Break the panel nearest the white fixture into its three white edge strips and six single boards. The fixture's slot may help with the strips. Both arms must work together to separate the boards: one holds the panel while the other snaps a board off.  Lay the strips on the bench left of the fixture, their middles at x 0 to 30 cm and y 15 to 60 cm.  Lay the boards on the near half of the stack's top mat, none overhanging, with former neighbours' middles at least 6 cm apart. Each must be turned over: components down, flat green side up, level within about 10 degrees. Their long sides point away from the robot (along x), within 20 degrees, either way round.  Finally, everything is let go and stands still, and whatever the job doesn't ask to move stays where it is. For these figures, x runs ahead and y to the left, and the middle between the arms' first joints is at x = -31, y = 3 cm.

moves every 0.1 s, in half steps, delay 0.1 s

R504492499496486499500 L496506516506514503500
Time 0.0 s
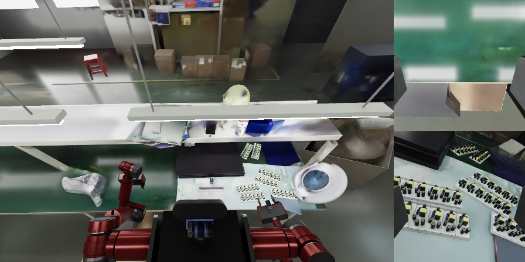C548 R603781352501538592595470511077e606745220 L386778376498600500600502498078e383756330

R509484497490470498500 L494512531514528506500
R517470495483448494500e768392557 L495518549524544510500
R523462492479432490500e782322599 L498522566530558513500
R524460490478424486500e729278631 L505518568531562514500
R526462492476426487500 L515514567531562514500
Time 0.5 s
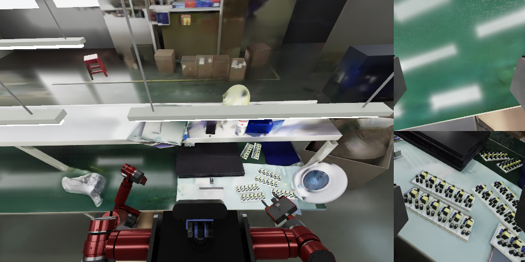C548 R606774351466549580582474551077e651721234 L386782389496597523591513462078e374758326

R523476497476432484500 L528510563530562516500
R518484504476436481500 L536504557530562516500e473504478
R500508523476446473500e509350701 L548500551531562514500e479506479
R484530541476454464500 L559500546531562512500
R461556552474460456500 L566498536530562513500
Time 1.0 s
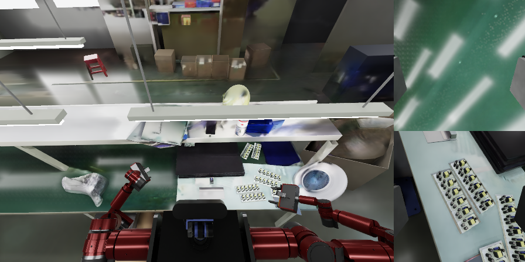C548 R609770354442571539537480591077e667677278 L397782406506586551552541425078e365758321

R448574567478466449500 L572496528531562514500
R436586569479470447500 L579494515531562514500
R433588574481470446500 L581494505531562514500
R433586574481468446500 L586496494530562513500
R436582574482468445500 L586498483530562513500
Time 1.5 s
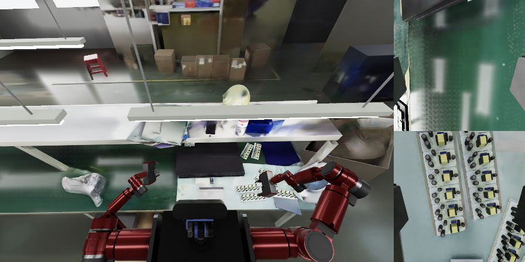C548 R597790373476596510505491599077e632663335 L419780411532570564497568427078e358757317

R451558556489476460500 L584500471530560513500
R466534534495484477500 L581504463530558513500
R487516513496494490500 L557504470520540509500
R496506504 L530504479511524506500e479480510
L514500492506512503500e484484507
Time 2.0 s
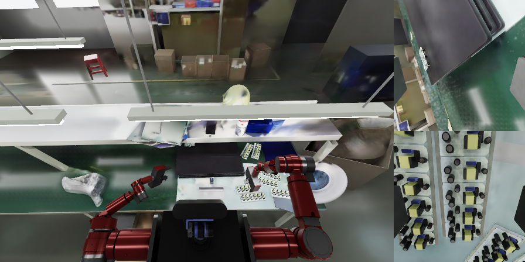C548 R588801383500600500490500599077e593671350 L439780404556559558461581456078e352754317

hold
hold
hold
hold
R500512500500500500478 L500500500500500500467
R500524500500500500478 L500500500500500500467
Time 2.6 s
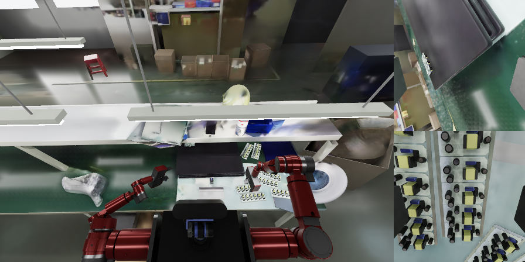C548 R588802383500600500490500599070e593672350 L439781403557559557459581458070e350752318

R500534500500500500493 L500500500500500500483
R501540499
R500534497
R500526497
R500520500
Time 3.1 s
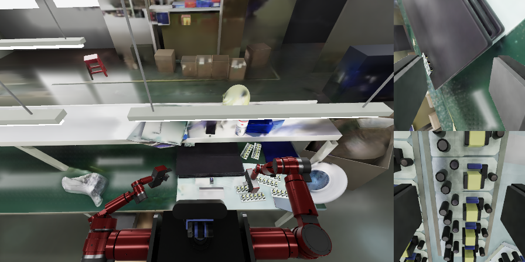C548 R589810383500600500490500599057e594678352 L439781403557559557459581458046e350752318

R500516500
R500512500 Le493490504
R501512499 Le491490506
R501508499
hold
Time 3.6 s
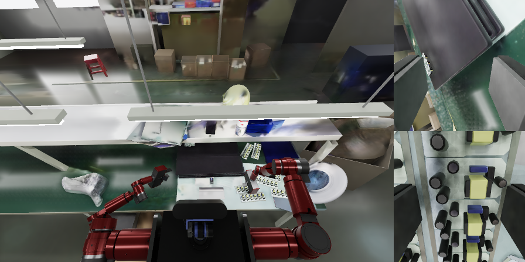C548 R589814383500600500490500599057e594682353 L439781403557559557458581458046e349751318

hold
hold
R500500500500500500460
R500500500500500500460
R500500500500500500460
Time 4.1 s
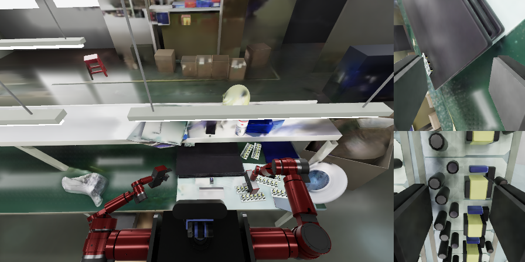C548 R589814383500600500490500599041e594682353 L439781403557559557459581458045e349751318

R500500500500500500460
R500500500500500500460
R499480501 L521496493503504497500
R499458501 L543494486507508496500
R479438504503498503490 L570490474509514494500
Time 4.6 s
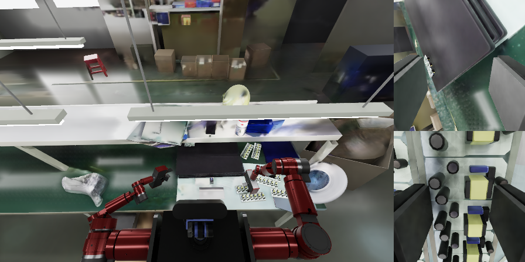C548 R589811383500600500490500599041e593680352 L442780403559557557459582460045e351752318

R459428507503496506490 L591486467511518492500
R419438512503490511490 L597484464513520490500
R388454514504486516490 L597486461511520492500
R374462514504484518490 L595484460511520492500
R368464514503482520490 L595482457513520490500
